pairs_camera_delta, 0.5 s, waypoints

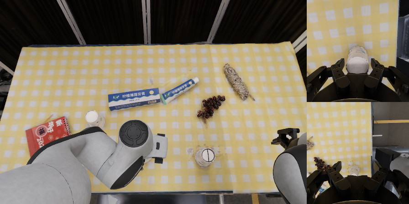R 364 167 594, 0 38 93, -6 93 -37, 85. L -43 196 781, 1 37 93, -10 92 -37, 70. Camera 864, -1 -37 -93

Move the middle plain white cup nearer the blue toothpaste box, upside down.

R: rotation rx=+0.1 ry=+0.0 rz=+0.0 | L: position x=+0 y=-2 z=-6 rotation rx=+0.0 ry=-0.1 rz=+0.0 grip=-14
